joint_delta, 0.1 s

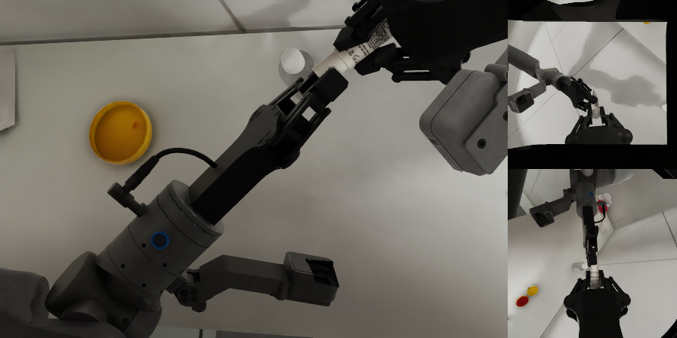R joints 71 69 -84 -98 14 -45 44, 365 -116 196, -4 84 -54, 47 50 73, 18. L joints -42 37 102 -116 94 49 -13, 346 -93 185, 69 -71 11, 51 37 -78, 17. Camera 160 -194 701, 21 28 -94, 7 -96 -27

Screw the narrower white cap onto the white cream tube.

R500500500500500500500482 L490500507519633479426494
